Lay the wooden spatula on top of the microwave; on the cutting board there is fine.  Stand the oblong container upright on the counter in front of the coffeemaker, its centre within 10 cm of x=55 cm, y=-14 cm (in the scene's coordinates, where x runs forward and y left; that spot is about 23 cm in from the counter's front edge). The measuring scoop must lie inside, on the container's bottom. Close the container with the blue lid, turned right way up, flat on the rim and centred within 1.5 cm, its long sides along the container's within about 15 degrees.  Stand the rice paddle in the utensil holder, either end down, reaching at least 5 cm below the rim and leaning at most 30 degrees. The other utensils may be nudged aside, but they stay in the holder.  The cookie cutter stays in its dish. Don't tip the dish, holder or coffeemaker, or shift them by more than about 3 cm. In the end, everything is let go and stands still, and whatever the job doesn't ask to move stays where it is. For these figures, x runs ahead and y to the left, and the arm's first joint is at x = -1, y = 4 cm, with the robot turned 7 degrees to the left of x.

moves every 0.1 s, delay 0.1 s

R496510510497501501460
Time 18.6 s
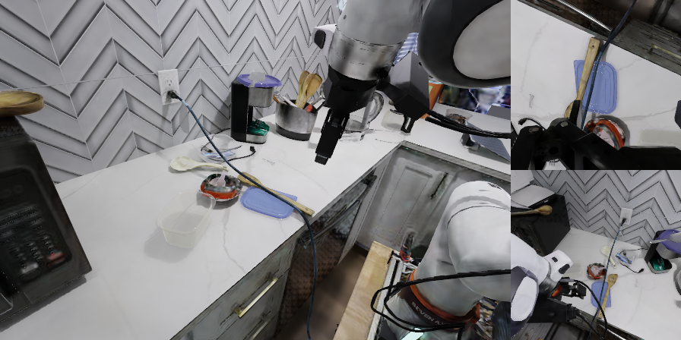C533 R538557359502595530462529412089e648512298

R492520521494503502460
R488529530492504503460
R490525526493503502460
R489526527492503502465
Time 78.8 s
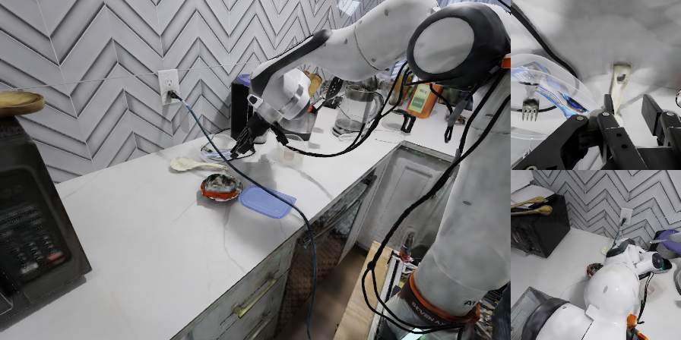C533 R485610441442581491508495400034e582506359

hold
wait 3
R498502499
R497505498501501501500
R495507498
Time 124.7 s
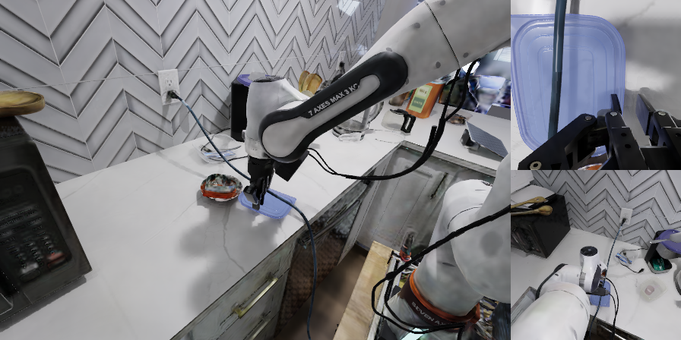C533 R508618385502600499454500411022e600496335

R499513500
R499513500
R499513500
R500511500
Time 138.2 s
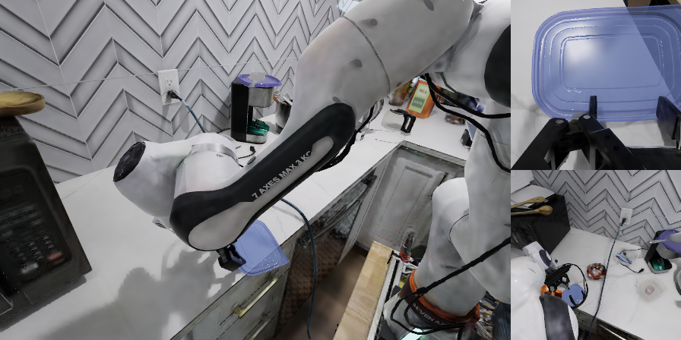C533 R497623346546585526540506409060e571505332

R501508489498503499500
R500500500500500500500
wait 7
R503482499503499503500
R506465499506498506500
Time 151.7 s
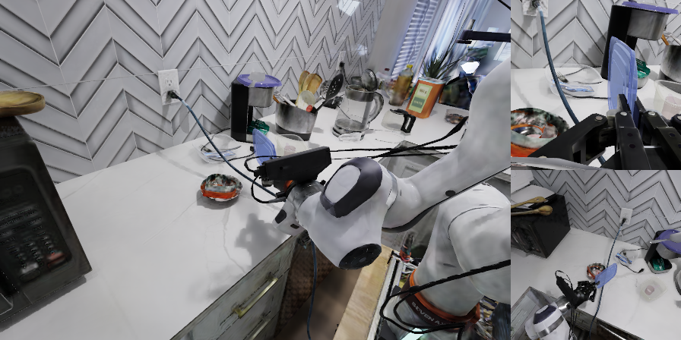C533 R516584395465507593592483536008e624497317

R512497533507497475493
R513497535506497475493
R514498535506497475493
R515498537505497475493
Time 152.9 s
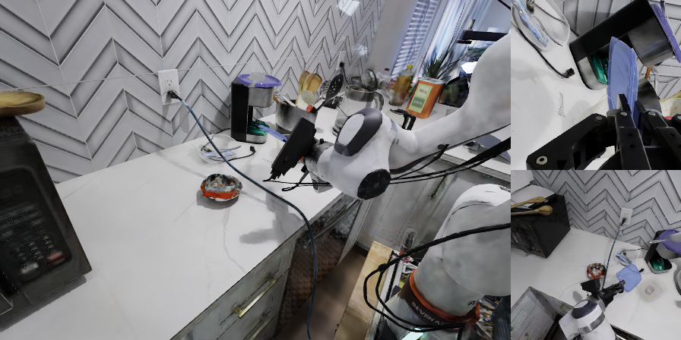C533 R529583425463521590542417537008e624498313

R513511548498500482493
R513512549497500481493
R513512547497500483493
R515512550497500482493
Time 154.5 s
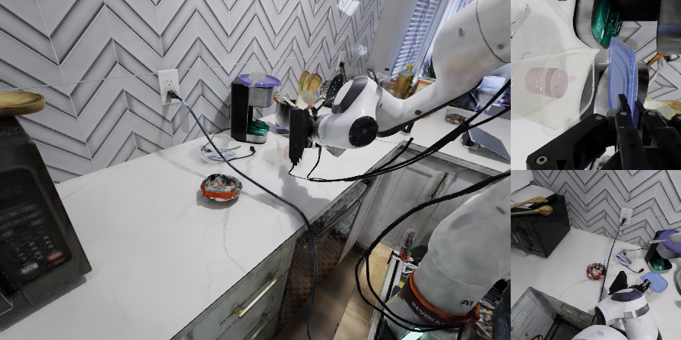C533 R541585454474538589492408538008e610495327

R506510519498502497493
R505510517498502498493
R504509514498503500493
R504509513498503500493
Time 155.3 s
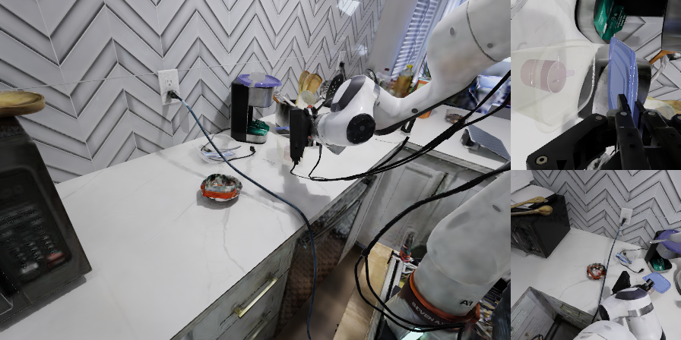C533 R542587458476540589488408538008e608495330

R500504504
hold
hold
R500497498
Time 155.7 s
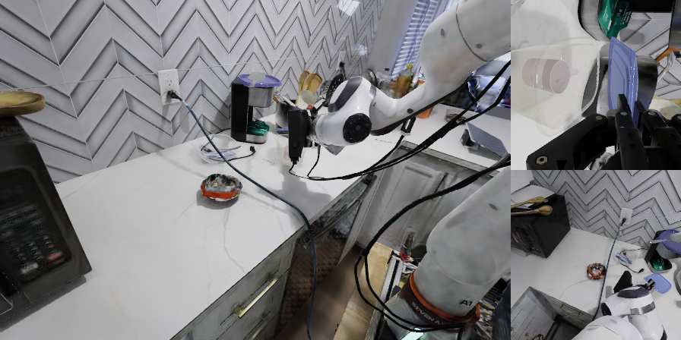C533 R543589460477541588489409540008e607495333

R500498498
R500498498
R500498498
R500498498
R500498498
R500498498
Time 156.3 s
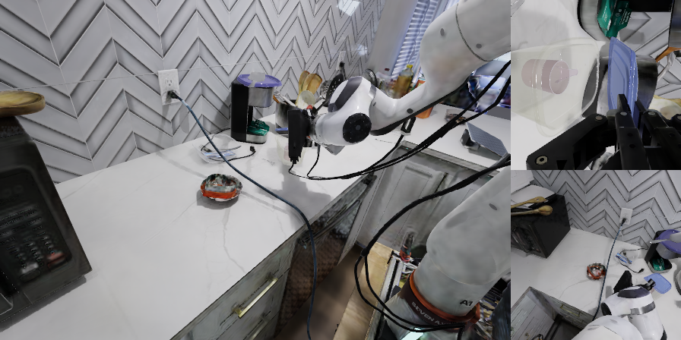C533 R543588460477541588490409540008e607495333

R500498498
R500498498
R500498498
R500499498
R501500498
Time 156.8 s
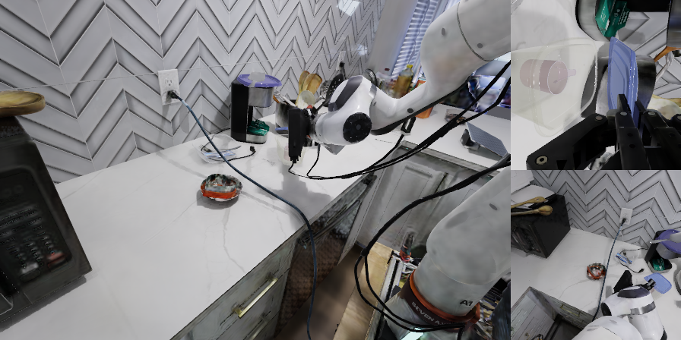C533 R542588460477541588490409540008e607495333

R501501498
hold
hold
hold
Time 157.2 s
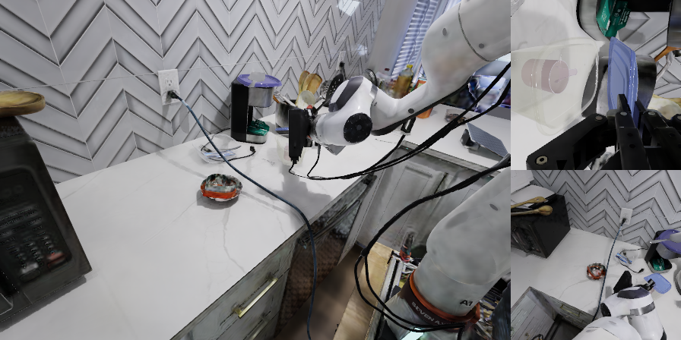C533 R543588460477541588490409540008e607495332

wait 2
R499504503
R498509504
R498514504
R497518504
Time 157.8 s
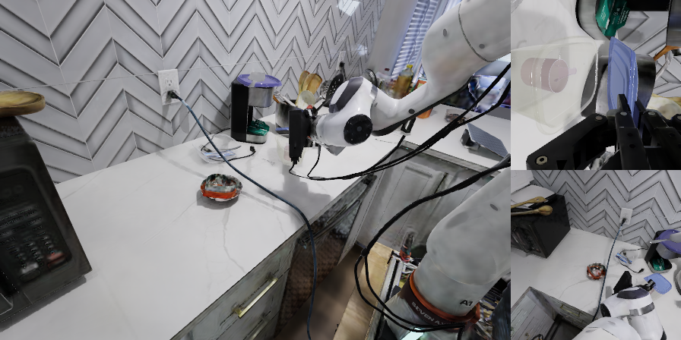C533 R543588460477540589490408539008e607495332

R497516504
R497513505
R497509505499499499514
R497507505499499499513
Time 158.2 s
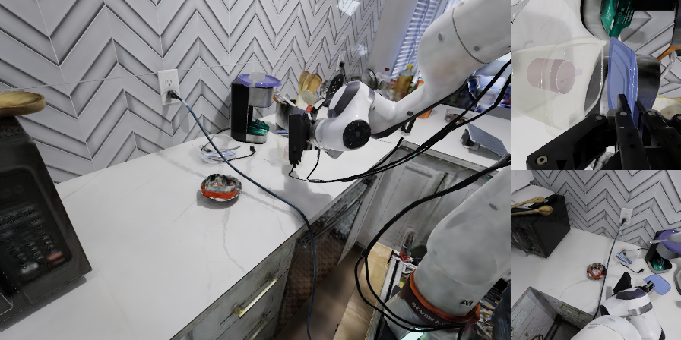C533 R543591460477540589490408539008e606495333

R497506504499499499512
R497506504
R497505505
R497504505
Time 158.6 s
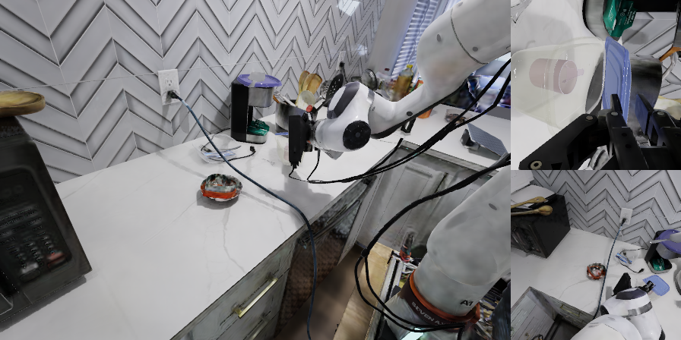C533 R543591460477540589489408539021e606495334

R498502505
R499500503
hold
hold
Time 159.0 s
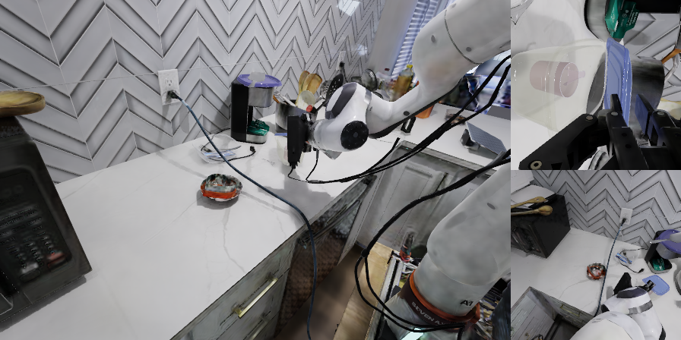C533 R542593461477540589489409539021e605495336

hold
R501500497
R501501496
R501503494499500500508
R502506492499500500508
R503509490499500500510
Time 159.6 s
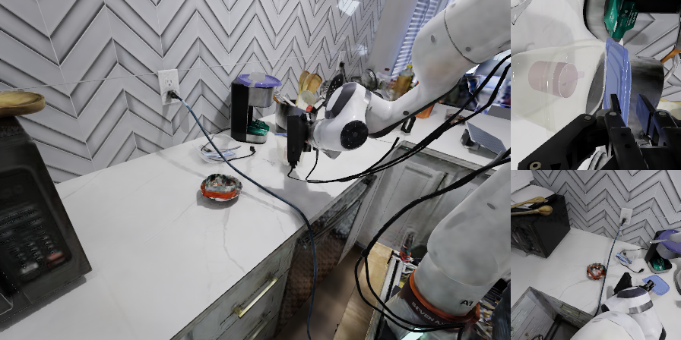C533 R542592461477540589489409539026e605495336

R504512488
R505513488500500500506
R505513488
R505513488
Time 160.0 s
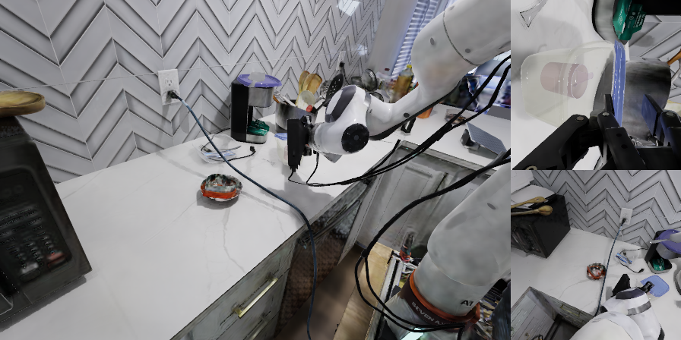C533 R542596459476542588489409540034e605495336

R505513488
R508510478
R510507468
R512490462
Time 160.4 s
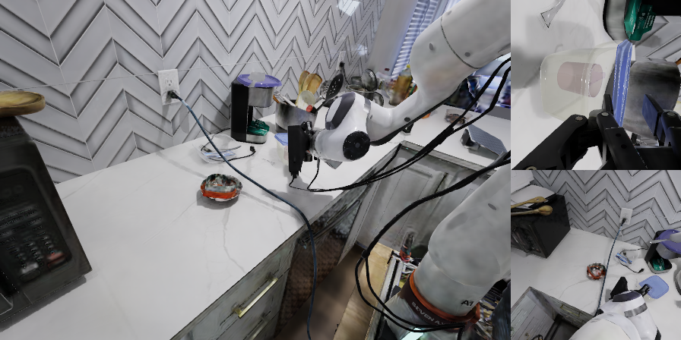C533 R543600455476543587488410541035e605495335

R513472460503502501500
R514453461503502501500
R516442461503502500500
R517454469
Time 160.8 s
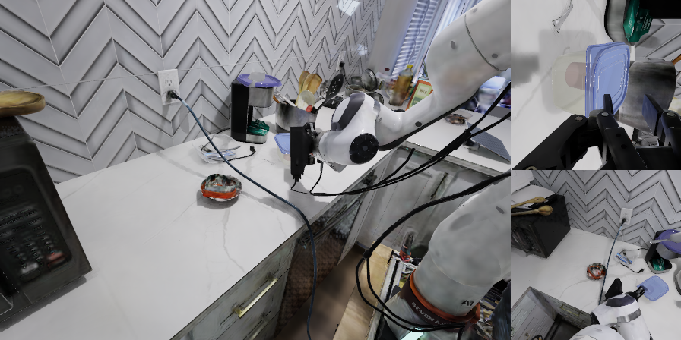C533 R543595447476542587490409541035e610495327

R517470478503501498500
R515488485502501497500
R512498490500502497500
R510502493500502497500
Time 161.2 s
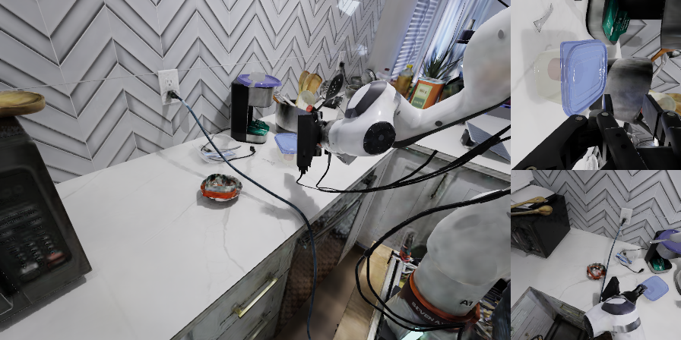C533 R545585442475540588491408539035e617497315

R509501495500502497500
R508500495
R506498496
R504497497
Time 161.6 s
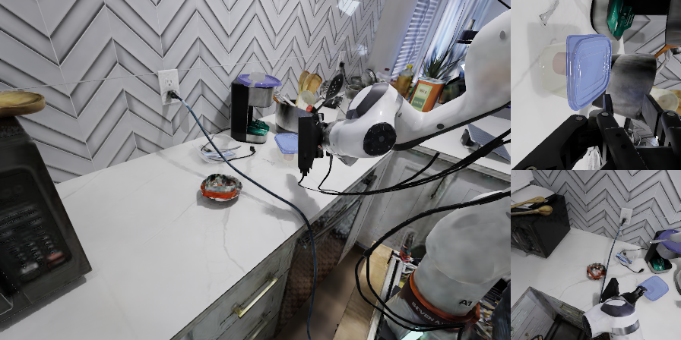C533 R547586441477541588490409540035e617497314

R501498499
hold
hold
hold
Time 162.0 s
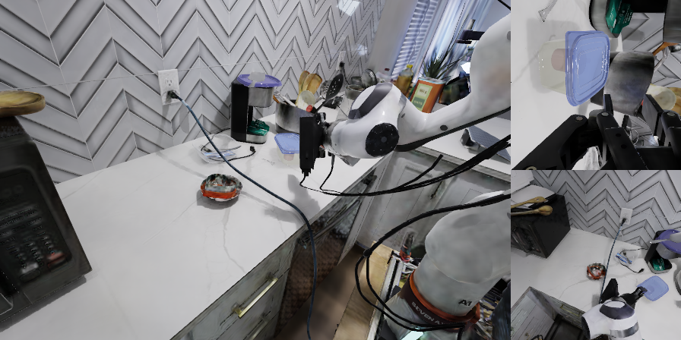C533 R548585440477540589489409539035e618497312

hold
hold
hold
hold
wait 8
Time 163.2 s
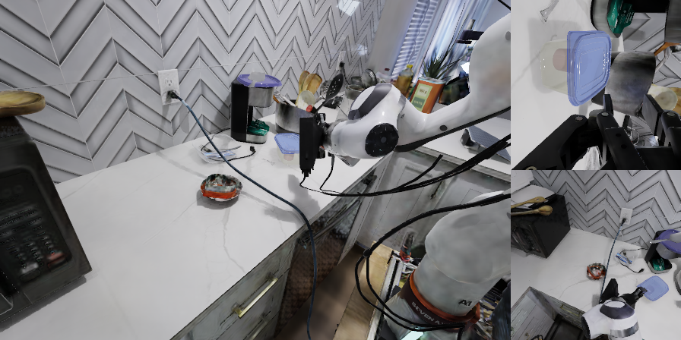C533 R548586440478541588489409539035e617497312

R499499501
hold
hold
hold
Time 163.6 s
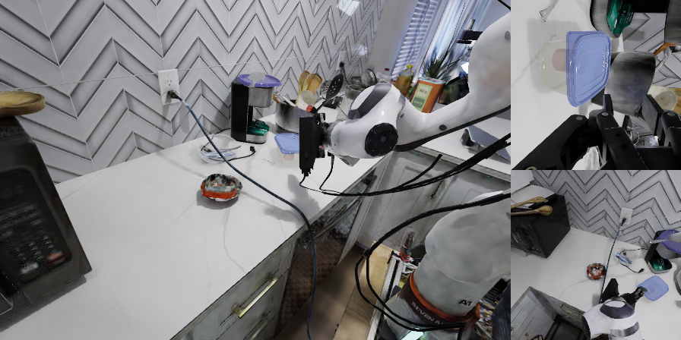C533 R548586441477541589489409539035e617497313

hold
hold
hold
hold
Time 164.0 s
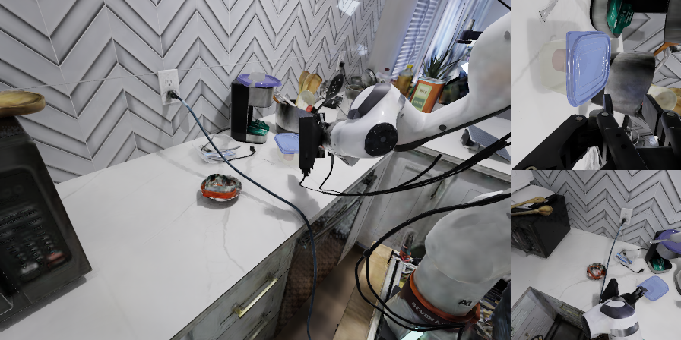C533 R548586441477541589489409539035e617497313

hold
hold
hold
hold
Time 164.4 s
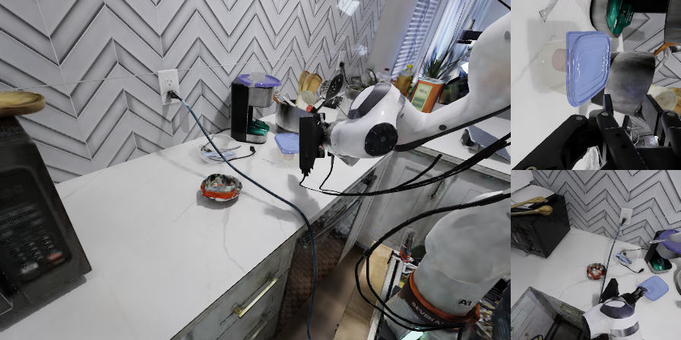C533 R548586441477541589489409539035e617497313

done
